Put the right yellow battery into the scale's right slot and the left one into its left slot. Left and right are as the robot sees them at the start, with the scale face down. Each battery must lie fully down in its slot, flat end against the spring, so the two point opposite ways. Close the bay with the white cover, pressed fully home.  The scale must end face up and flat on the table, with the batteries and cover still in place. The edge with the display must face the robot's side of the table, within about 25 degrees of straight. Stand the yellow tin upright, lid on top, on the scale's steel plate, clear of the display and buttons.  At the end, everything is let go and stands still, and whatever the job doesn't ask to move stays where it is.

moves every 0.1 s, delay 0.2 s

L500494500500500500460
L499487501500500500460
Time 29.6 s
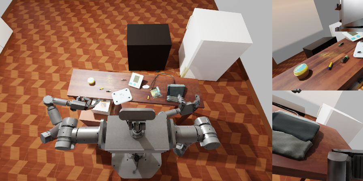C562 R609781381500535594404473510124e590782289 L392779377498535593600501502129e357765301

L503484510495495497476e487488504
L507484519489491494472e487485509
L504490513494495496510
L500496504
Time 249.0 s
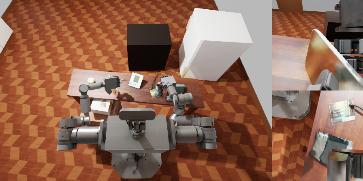C562 R557756388501597475455478414122e578764335 L447779414465582545579500562012e399769326

L504501501499508504500
L505502500499508504500
L505502499499508505500
L505502499499507504500
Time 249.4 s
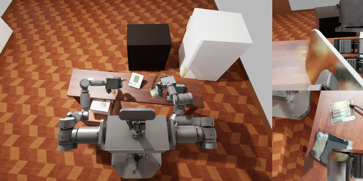C562 R557756388501597475455478414122e578764335 L449780414465581548587508549012e397763334

L504502500499506503500
L504502500499506503500
L504501500499506503500
L504501500499505503500
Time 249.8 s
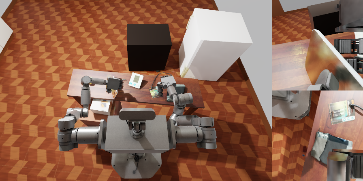C562 R557756388501597475455478414122e578764335 L451781414466579550590513541012e397760338

L503501500499504503500
L502501500499504502500
L502501500500503502500
L502501500500503502500
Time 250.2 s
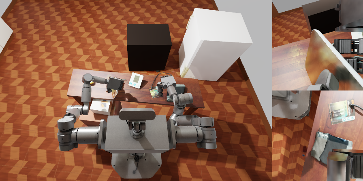C562 R557756388501597475455478414122e578764335 L452782413466579552593518533012e398756341

L502501500499503502500
L502501500499502501500
L502501500500503501500
L502501499500503502500
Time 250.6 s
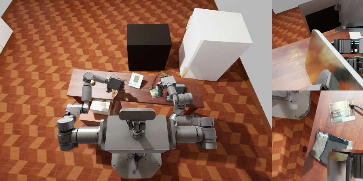C562 R557756388501597475455478414122e578764335 L453782413466578552593520530012e399754343

L502501500499503502500
L502501500499503502500
L502500500500503502500
L502501500500503501500
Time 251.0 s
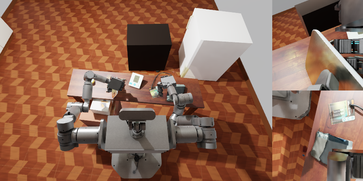C562 R557756388501597475455478414122e578764335 L454783413466578553594524525012e399751345

L502501500499502501500
L502501500499503502500
hold
hold
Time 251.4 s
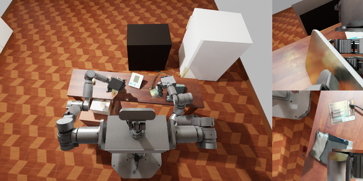C562 R557756388501597475455478414122e578764335 L455784413467577554594526520012e400749347

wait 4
L500501500
L500502500
L500502500
L500502500
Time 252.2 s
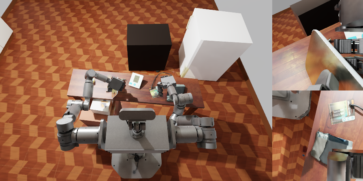C562 R557756388501597475455478414122e578764335 L455784413467577554594526520012e400748347

L500502500
L500503500
L500503500
L500502499
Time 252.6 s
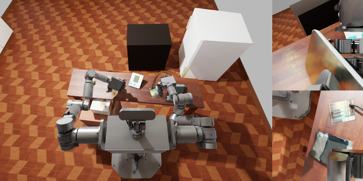C562 R557756388501597475455478414122e578764335 L455785413467577554595526519012e400748347

L500502500
L500503500
L500503500
hold
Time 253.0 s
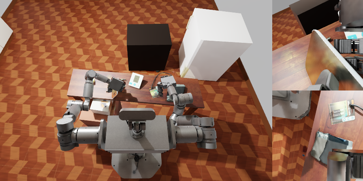C562 R557756388501597475455478414122e578764335 L455786413467578554595526519012e400749347

L500502500
L500503500
L500503500
L500502500
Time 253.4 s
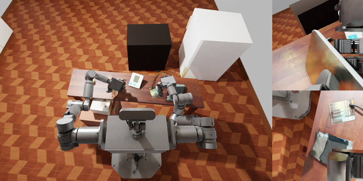C562 R557756388501597475455478414122e578764335 L455786413468577555595526519012e400749347

L500503500
L499503500
L500503499
L500500500
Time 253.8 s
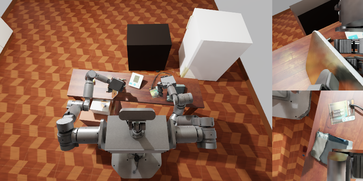C562 R557756388501597475455478414122e578764335 L455787414468577555595525520011e400749347

L500500500
hold
hold
L504500499501500507519
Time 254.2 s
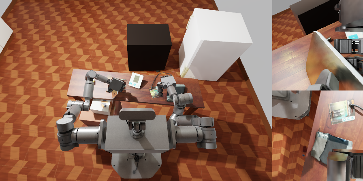C562 R557756388501597475455478414122e578764335 L455787414468577555595526520011e401749347

L508499499501500515518
L509503498500497510519
L508506498499493502515
L506508498499493501506
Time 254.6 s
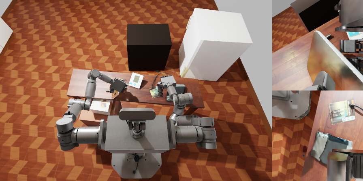C562 R557756388501597475455478414122e578764335 L458787413457572554590538521032e404748347

L504508498499493499513
L503508498498492497513
L503508498498492497506
L502507498498493498500
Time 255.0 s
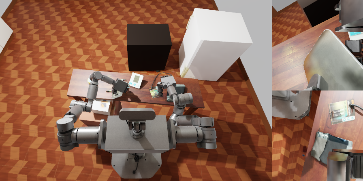C562 R557756388501597475455478414122e578764335 L460791412452574546588537531050e405751345

L501504499499497499500
L501504499499497499510
L501505498498495498510
L501505499499495498500
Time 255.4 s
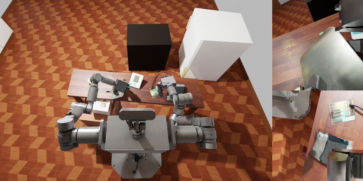C562 R557756388501597475455478414122e578764335 L460793411450577541586536537056e405754342

L500505499499495498500
L501505498499496498500
L501504499499496498500
L500503499499497498500
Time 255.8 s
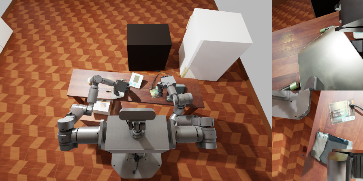C562 R557756388501597475455478414122e578764335 L461795410450579536584534542060e406757340

L500503499499497499508
L500503499499497499508
L500503499499498498500
L500503499499498499500
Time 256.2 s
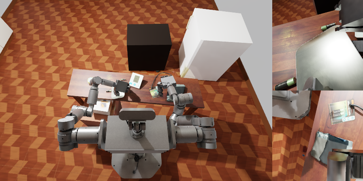C562 R557756388501597475455478414122e578764335 L461797410450580532583533546066e406759338

L500502499500497499500
L500502500500497499500
L500503499499498499500
L501502499499498498500
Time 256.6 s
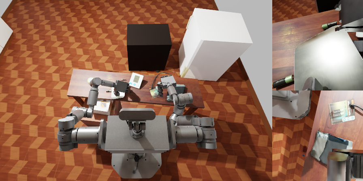C562 R557756388501597475455478414122e578764335 L461798410451582530581532549067e406760337

L501502499499498498500
L500502500499498499500
L500502500500497499500
L500502499500497499500
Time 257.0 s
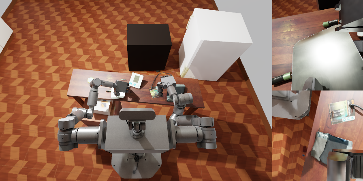C562 R557756388501597475455478414122e578764335 L461799409451583527581531551067e406761336

L500502499
hold
hold
hold
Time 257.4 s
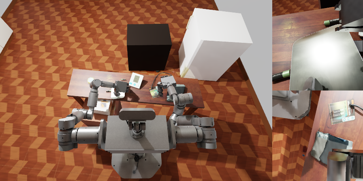C562 R557756388501597475455478414122e578764335 L461799409452584525579530553067e406762334

hold
L500501500
L500502500
L500502500
L500502500
L500503500
L500503500
L500502500
L500502500
L500503500
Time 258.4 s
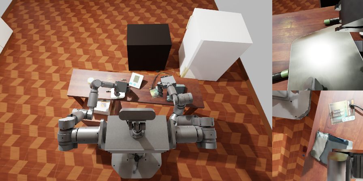C562 R557756388501597475455478414122e578764335 L461800409451584525579530553067e406763334

L500503500
L500502500
L500500500
hold
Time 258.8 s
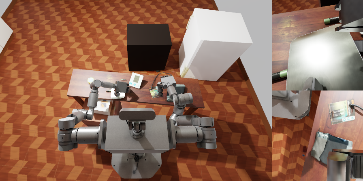C562 R557756388501597475455478414122e578764335 L461801409452584525579530553066e406763334

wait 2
L504499500
L509498500
L511499500
L512499500
L511499500
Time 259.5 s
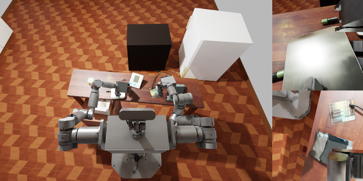C562 R557756388501597475455478414122e578764335 L463801409452584526579530553067e407763334

L511499500
L511488500
L511477500
L509468501501500500520
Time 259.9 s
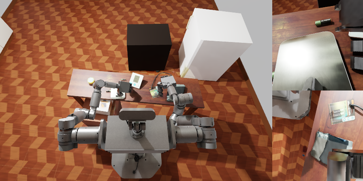C562 R557756388501597475455478414122e578764335 L468800409451584525579530553067e410761335

L506463500500500500520
L496460500500500500527
L486458501501501500521
L490476501501501500508e490491510
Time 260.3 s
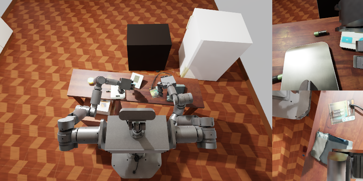C562 R557756388501597475455478414122e578764335 L471784409452584525579530553096e412757339

L498495501e494497503
hold
hold
hold
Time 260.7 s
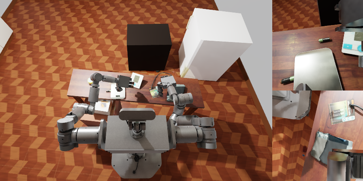C562 R557756388501597475455478414122e578764335 L468778409452584526580529553103e409755342

hold
L496501504499497497500e498503498
L484506515498490490500e491510493
L463512530498481483500e481518487
L437517542498473479500e473523481
L409520546499466478500e469524476
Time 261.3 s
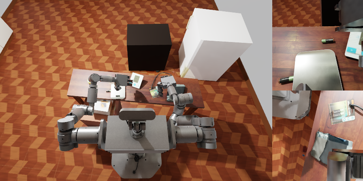C562 R557756388501597475455478414122e578764335 L463779414459589520576522561103e406757340

L383522541502462481500e466524471
L367521531504461486500e466521470
L370516516504464490500e469515472
L392510503504471494500e475511477
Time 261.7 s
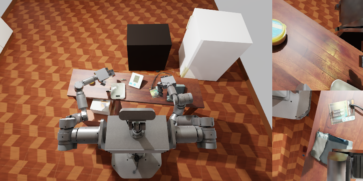C562 R557756388501597475455478414123e578764335 L420787432481598507539501592103e394767329

L433505498503483497500e485506486
L476502498501494499500e495501496
L496500500
hold
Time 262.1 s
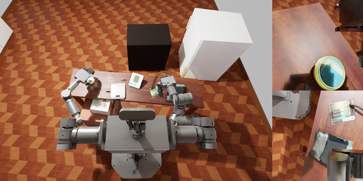C562 R557756388501597475455478414123e578764335 L381791434487599507503494600103e385771321

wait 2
L501507501e502500501
L504523505e507500503
L508534506e511500504
L508528504e509500504
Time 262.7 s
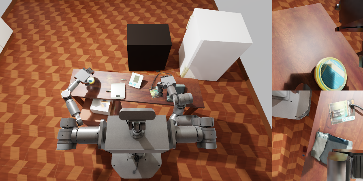C562 R557756388501597475455478414123e578764335 L381795435486599507504494600103e386772321

L504511502e504499502
hold
hold
hold
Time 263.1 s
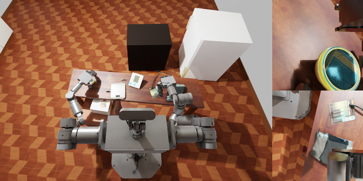C562 R557756388501597475455478414123e578764335 L384803436487599506504494600103e389772322

hold
L498501501500500500480
L496503501500500500480
L497504500500500500488
L500504500500500500484
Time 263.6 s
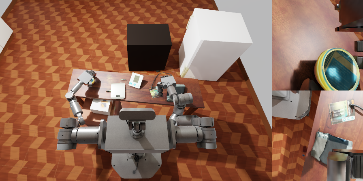C562 R557756388501597475455478414123e578764335 L383803436487599506504494600079e389771322

L500504500500500500495
L500504500500500500488
hold
hold
